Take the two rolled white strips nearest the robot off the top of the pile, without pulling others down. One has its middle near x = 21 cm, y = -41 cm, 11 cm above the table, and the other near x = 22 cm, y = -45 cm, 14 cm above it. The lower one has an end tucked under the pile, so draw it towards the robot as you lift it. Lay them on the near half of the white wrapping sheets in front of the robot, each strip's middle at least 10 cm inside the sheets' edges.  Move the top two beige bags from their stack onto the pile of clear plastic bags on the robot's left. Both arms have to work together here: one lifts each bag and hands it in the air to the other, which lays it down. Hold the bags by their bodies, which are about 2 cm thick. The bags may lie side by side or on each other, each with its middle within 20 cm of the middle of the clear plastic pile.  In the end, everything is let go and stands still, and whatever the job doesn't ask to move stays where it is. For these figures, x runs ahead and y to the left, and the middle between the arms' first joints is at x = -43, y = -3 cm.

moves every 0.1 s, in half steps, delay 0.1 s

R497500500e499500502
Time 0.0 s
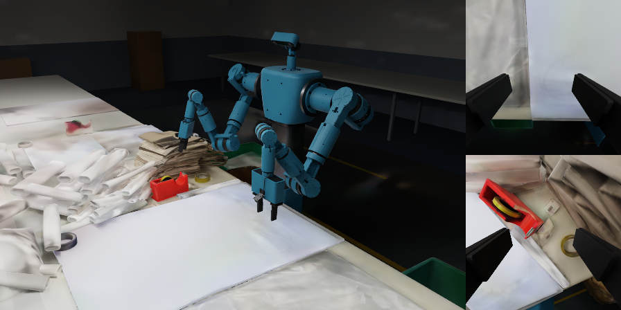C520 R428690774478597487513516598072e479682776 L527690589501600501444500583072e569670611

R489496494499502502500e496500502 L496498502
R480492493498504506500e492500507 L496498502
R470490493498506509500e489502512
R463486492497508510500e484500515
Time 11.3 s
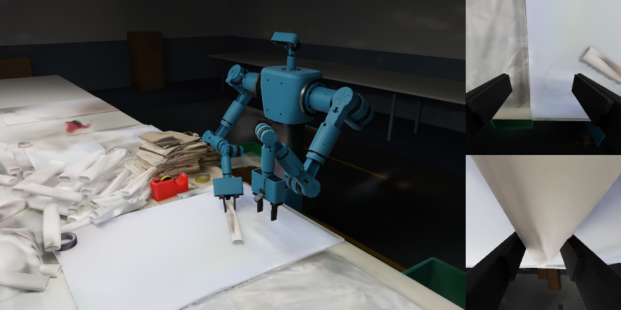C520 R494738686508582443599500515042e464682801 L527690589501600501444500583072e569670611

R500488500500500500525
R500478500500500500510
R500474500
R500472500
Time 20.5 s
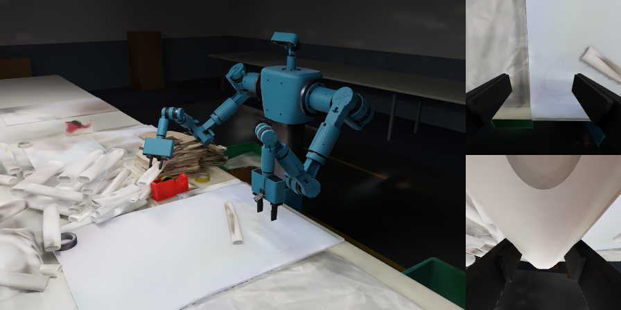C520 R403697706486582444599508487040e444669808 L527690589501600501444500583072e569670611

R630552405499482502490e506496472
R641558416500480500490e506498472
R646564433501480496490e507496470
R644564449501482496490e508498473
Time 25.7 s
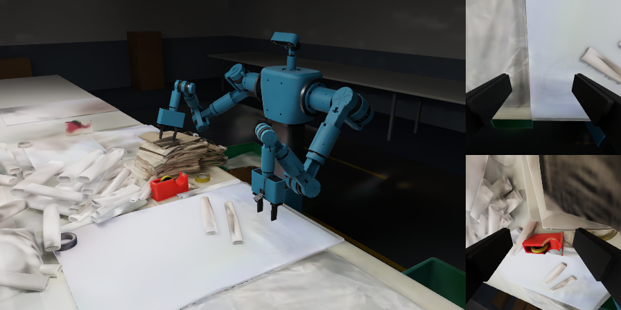C520 R405679792477595478584531546072e443659857 L527690589501600501444500583072e569670611

R497488523e503494512
R499498504
hold
hold
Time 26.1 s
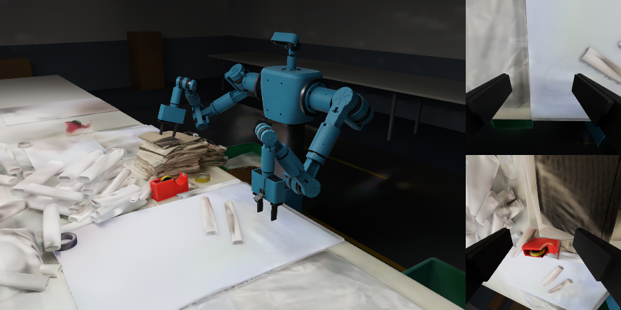C520 R404677798476595480582531547072e444657861 L527690589501600501444500583072e569670611

hold
R495500506e499498502
R479504524504500501500e501494508
R458508549510502500500e503488520
R440512573512504501500e505484529
R428514598514504501500e509480537
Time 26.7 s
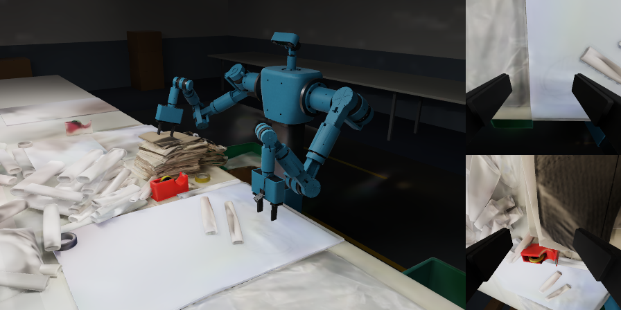C520 R398678805475596484582529549072e445656864 L527690589501600501444500583072e569670611

R424516623519504502500e512476544
R424514646522504501500e514472548
R432512666524504498500e514470548
R442508677525502497500e517468548
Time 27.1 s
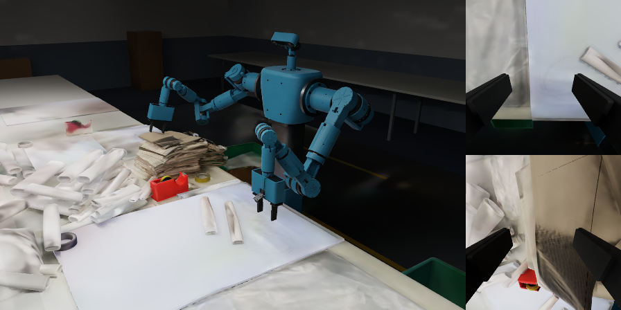C520 R382681833475597499583523552072e448651873 L527690589501600501444500583072e569670611

R455506682524502495500e518468546
R469502683522502494500e519468544
R485498672522502494500e517468540
R497494653520502493500e516472535
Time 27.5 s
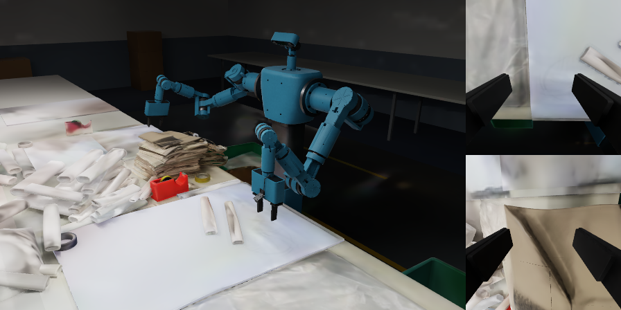C520 R374682871478596516583510555072e451644882 L527690589501600501444500583072e569670611

R503494628516502492500e512476527
R505494596509502494500e510482520
R505496556505500496500e506490512
R504498521e504496505
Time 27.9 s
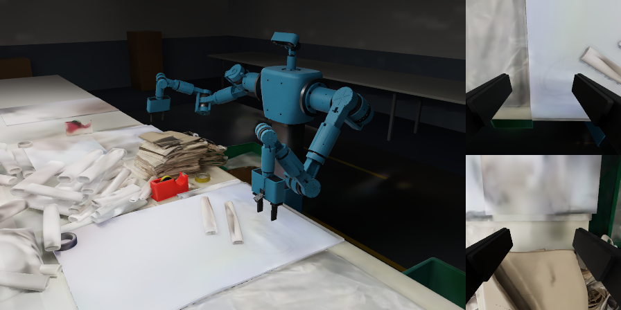C520 R374681894483595525584500555072e453640887 L527690589501600501444500583072e569670611

hold
hold
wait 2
R494540498e505516496
R489620494e518546489
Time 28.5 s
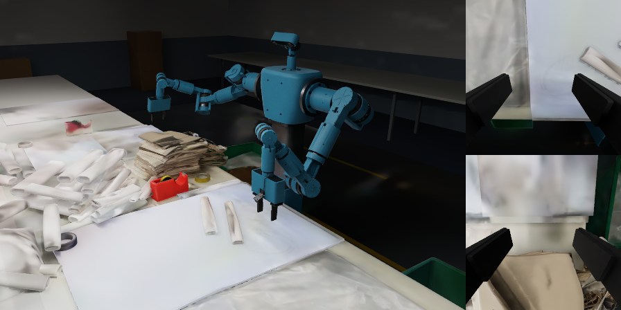C520 R374682896483595526584500555072e454640888 L527690589501600501444500583072e569670611

R498638496e526552489
R508574499e515528494
R504518501
hold
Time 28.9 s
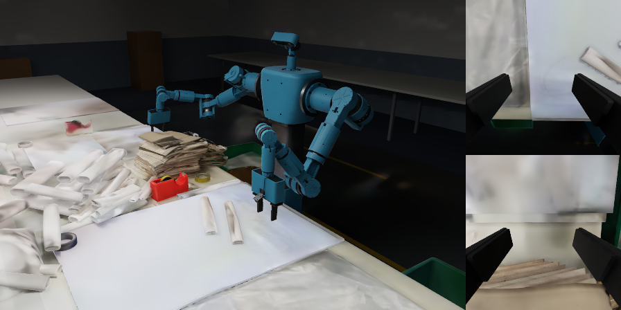C520 R373701896483595526583500555072e457647886 L527690589501600501444500583072e569670611

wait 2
R507500490 L499506494496502502500
R516500482 L500512490493506502500
R519500479 L501514488493508502500
R519502479 L501514488493506502500
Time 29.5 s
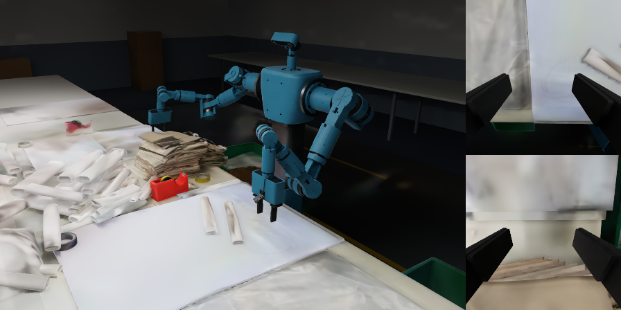C520 R375701893483595526583500555072e459648887 L526691588500600498446501584072e571671611

R519502479 L501514486490506503500
R519500479 L500514487490508503500
R519500479 L500516487492508501500
R519500479 L500514487493506502500
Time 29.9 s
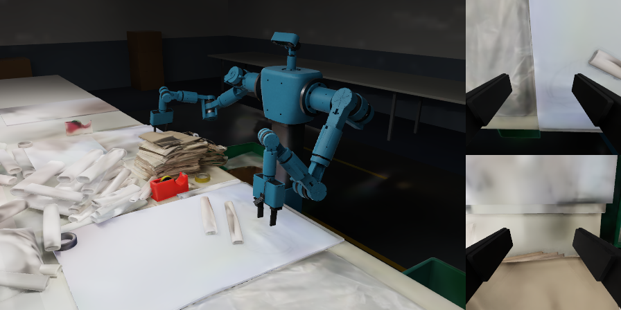C520 R378701889483595526584500555072e461649887 L526693586497600492450505587072e575673610

R519502479 L501514488492506504500
R519502479 L499516484489510504500
R517500480 L497520480486512505500
R519500479 L497520480485512504500
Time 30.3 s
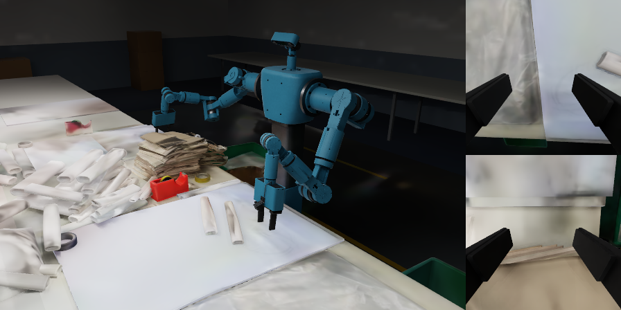C520 R383701884483595526583500555072e463651888 L526697582493599485456511589072e581676608

R519502479 L499520482485512504500
R517502478 L496520479484514505500
R517500478 L496520479484514505500
R519500479 L494518481482514507500
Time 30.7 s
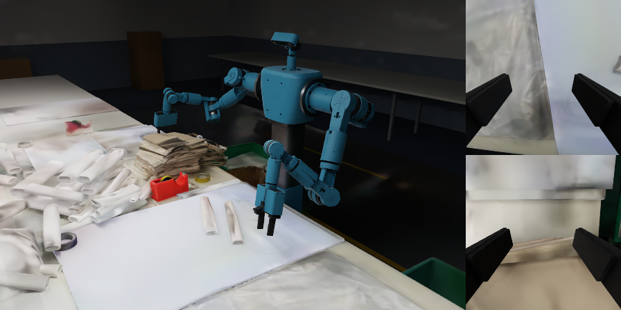C520 R386701880483595526583500555072e464653888 L524701578487596474464520591072e589679607

R519500479 L493518482482516507500
R519502479 L492520481481518506500
R519502479 L489518482478518506500e544518508
R519500479 L488516483476520509500e549520512
